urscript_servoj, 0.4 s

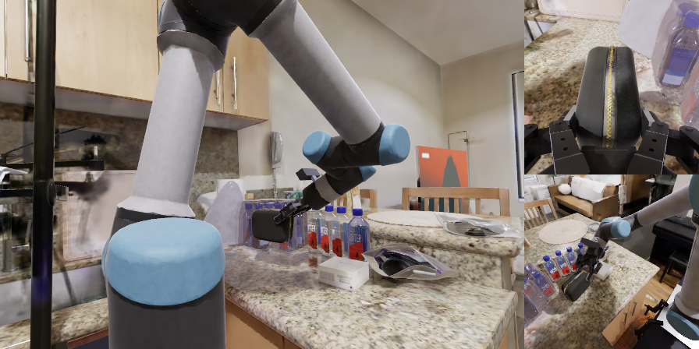R joints -185 -77 115 -100 -36 237, 453 293 164, -20 83 -53, 97 23 -1, 56. Camera -94 -283 280, 63 78 2, 78 -63 -4
servoj([-3.2324, -1.3487, 2.0027, -1.7417, -0.6363, 4.1395])
rq_move(88)

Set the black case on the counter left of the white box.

servoj([-3.2077, -1.3576, 2.0226, -1.7845, -0.6292, 4.1727])
rq_move(209)
